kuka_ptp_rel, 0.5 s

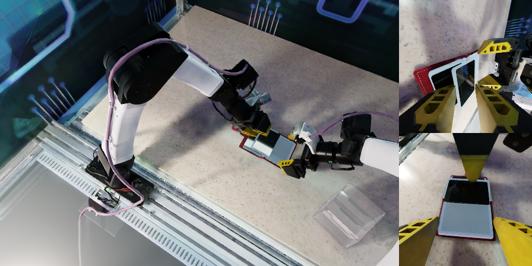R joints 18 116 63 -20 -49 -68, 324 -62 22, -7 78 -62, 100 7 -1, 95. L joints -24 114 60 -6 46 -35, 328 26 36, 2 -79 -62, -5 -62 79, 33. Camera -83 -10 705, 41 25 -87, 52 -85 0

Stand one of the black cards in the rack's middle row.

R: PTP_REL {A1 4.91, A2 -1.46, A3 2.17, A4 -1.86, A5 8.32, A6 8.12}
R: GRIP(95.8)
L: PTP_REL {A1 -0.24, A2 -0.05, A3 0.53, A4 -0.48, A5 -0.12, A6 -0.30}
L: GRIP(34.2)
